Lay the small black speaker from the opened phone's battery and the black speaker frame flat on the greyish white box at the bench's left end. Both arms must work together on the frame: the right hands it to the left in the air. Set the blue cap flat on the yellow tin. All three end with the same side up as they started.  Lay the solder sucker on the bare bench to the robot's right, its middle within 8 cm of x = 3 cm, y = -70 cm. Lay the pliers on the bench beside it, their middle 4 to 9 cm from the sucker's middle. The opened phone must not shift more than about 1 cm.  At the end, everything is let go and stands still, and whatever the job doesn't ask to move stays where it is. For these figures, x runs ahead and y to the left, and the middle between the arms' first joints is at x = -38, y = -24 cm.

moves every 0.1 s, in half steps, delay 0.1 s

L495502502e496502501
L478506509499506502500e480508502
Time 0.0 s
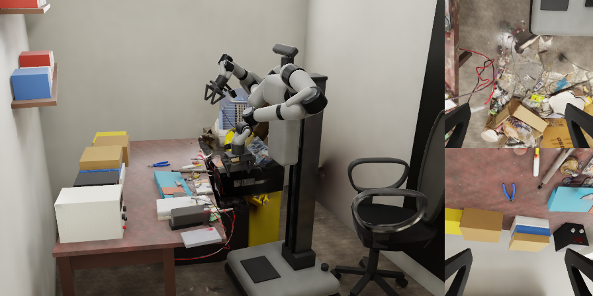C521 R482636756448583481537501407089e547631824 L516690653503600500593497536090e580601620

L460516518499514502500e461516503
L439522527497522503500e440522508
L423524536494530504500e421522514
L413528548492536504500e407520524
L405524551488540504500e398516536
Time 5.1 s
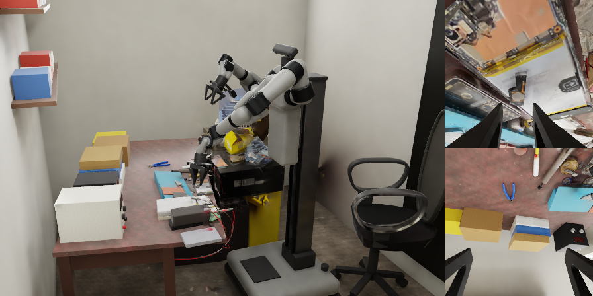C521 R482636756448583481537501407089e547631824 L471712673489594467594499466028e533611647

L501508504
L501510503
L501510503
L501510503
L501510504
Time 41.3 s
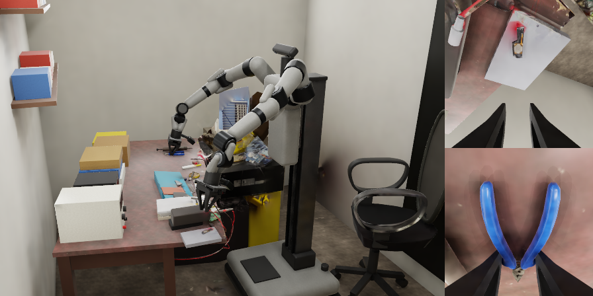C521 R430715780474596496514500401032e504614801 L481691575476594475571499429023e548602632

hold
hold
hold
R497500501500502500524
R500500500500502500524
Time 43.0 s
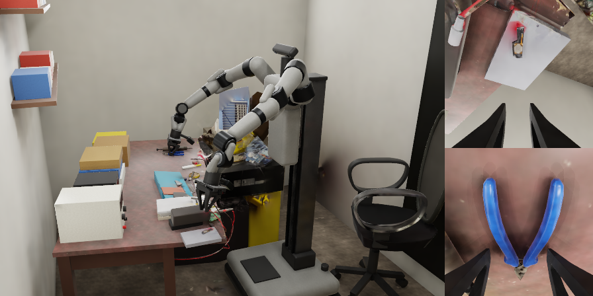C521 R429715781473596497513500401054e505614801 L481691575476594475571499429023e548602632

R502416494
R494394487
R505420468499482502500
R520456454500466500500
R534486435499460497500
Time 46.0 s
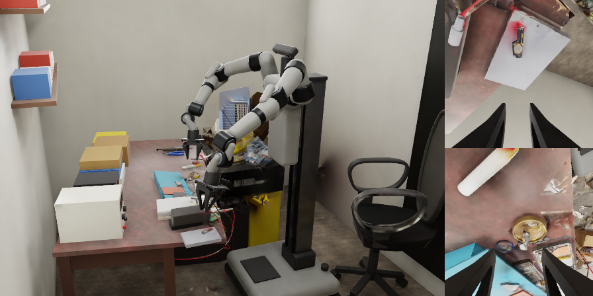C521 R463698716495596474598500482044e498604786 L481691575476594475571499429023e548602632

R503506486e495480473
R501510492e496476469
R495506490
R491500482
R496504488
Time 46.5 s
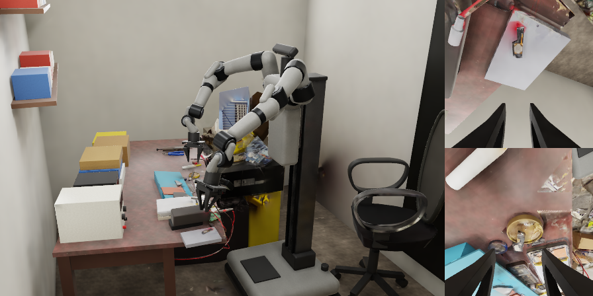C521 R464700714497597475599499485044e497601781 L481691575476594475571499429023e548602632

R498508489e498486476
R495506490e499480472
R498500493
R489488488
R494492494
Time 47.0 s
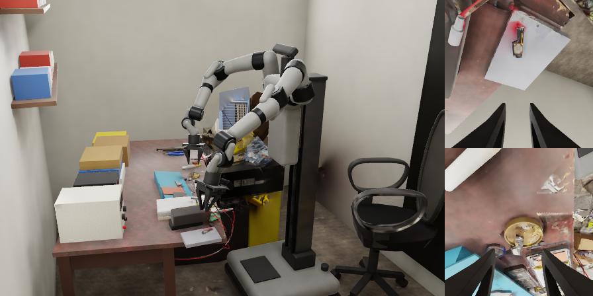C521 R464702713497597475599499485044e497600777 L481691575476594475571499429023e548602632

R498496495
R498496495
R498498495
R498498495
R496498499
hold
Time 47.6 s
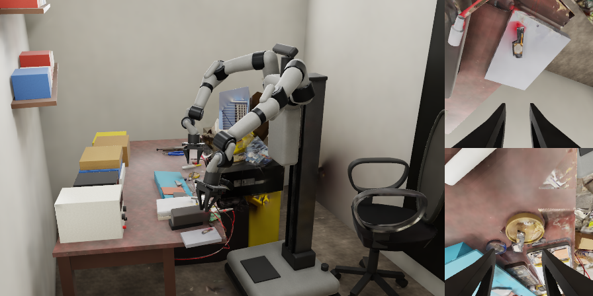C521 R464702712497597475599500486044e496600777 L481691575476594475571499429023e548602632

hold
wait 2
R501504498500500500488
R501510496500500500488
R502512494500502500493
R502514494
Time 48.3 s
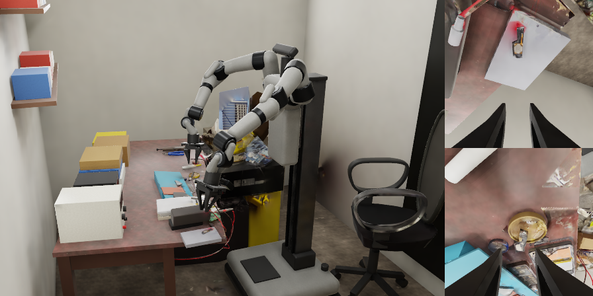C521 R463702712495597474599501485031e496600776 L481691575476594475571499429023e548602632

R504516495e497498484
R505518498501502498500e498496482
R507516498
R500510494499502502500
R500510494
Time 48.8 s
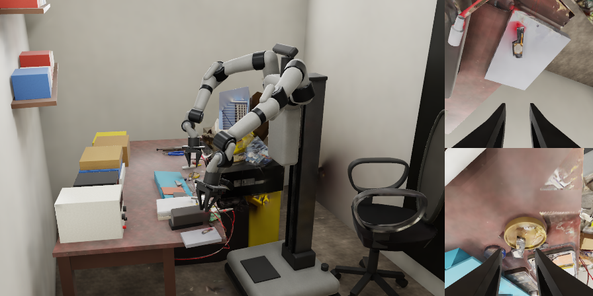C521 R464705711496597475599500484031e496601774 L481691575476594475571499429023e548602632

R502514494500504500500
R502514494
R505516498
R506518500
R503518499
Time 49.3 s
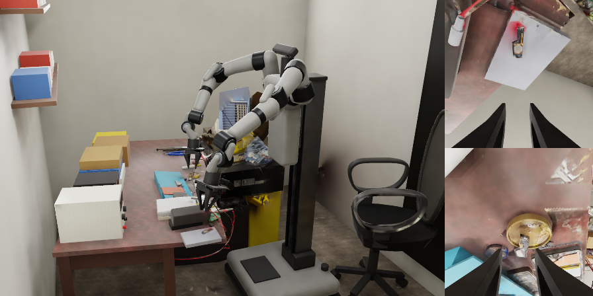C521 R463707709494596474598501482031e495602773 L481691575476594475571499429023e548602632

R503516497
R504516495e498504487
R501516496e498502487
R504516499
R503510499
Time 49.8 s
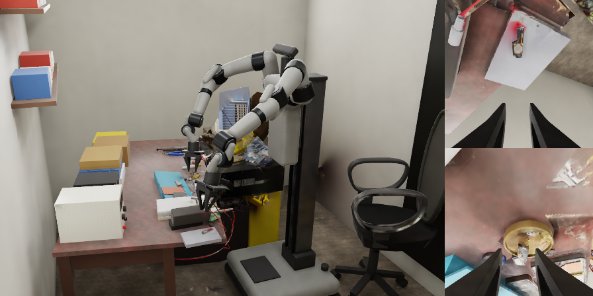C521 R463710708494596474598501482031e495604771 L481691575476594475571499429023e548602632

R504510501
R503510503
R503512503
R504510501
R504510501
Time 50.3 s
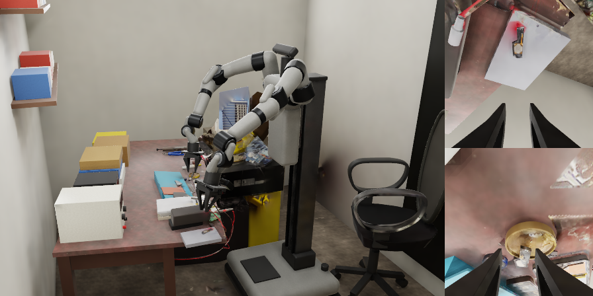C521 R463711708494596474598501482031e495604770 L481691575476594475571499429023e548602632

R506510502
R503512503
R503512503
R505512504
R506510502
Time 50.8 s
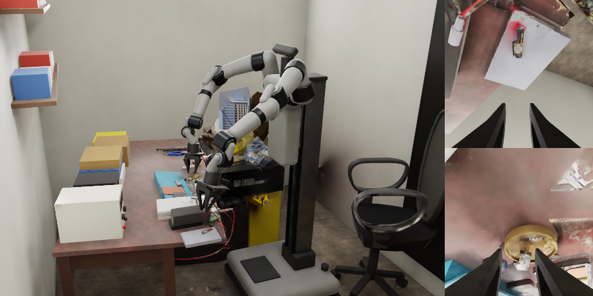C521 R463712708494596474598501481031e494605770 L481691575476594475571499429023e548602632

R504510501
R504512501
R503512503
R500500500
hold
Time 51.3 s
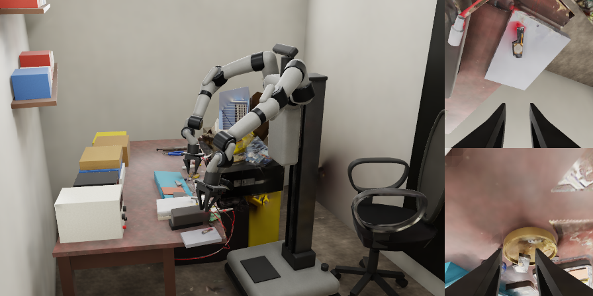C521 R463713708494596474598501482031e494606770 L481691575476594475571499429023e548602632

hold
R504504501
R508498501
R513494498
R512494502
R510498501
R502498507500502500469
R501500509500502500469
R502500507500502500482
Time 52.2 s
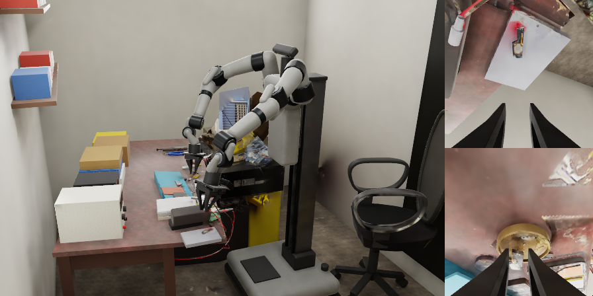C521 R464713707494596473598501482013e494605770 L481691575476594475571499429023e548602632

R502502505502502501493
R503502503502500501493
R501500503500500500493
hold
hold
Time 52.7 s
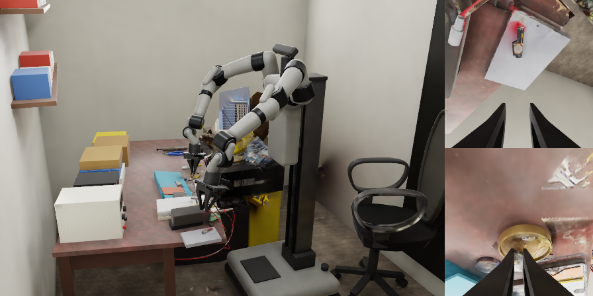C521 R464713707494596473598501481008e495605770 L481691575476594475571499429023e548602632

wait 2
R500472500
R500444500
R499432496499498502493
R501436490498494506493
R510452482495484513493
